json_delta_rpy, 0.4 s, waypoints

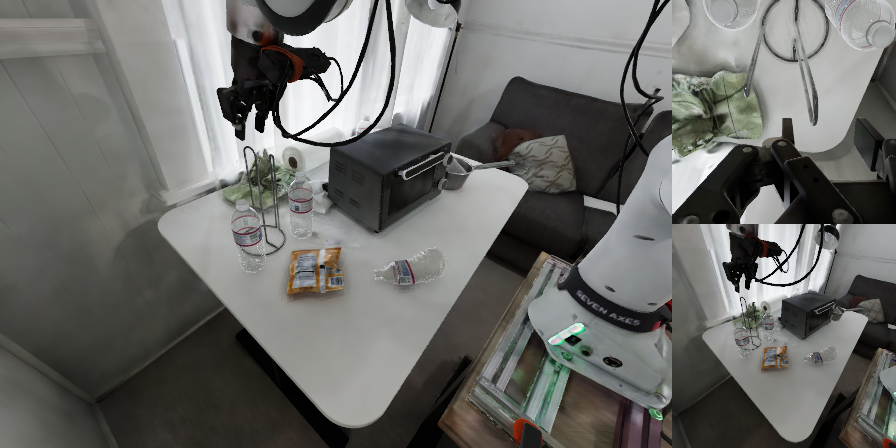R 645 297 319, 24 6 -97, -25 97 0, 50. Camera 134 559 539, 53 -56 -64, -69 -72 7

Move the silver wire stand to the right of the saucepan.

{"arm": {"position": {"x": 4.2, "y": 2.3, "z": -54.8}, "rotation": {"roll": -0.3, "pitch": 0.3, "yaw": -0.5}, "grip": 0.46}}
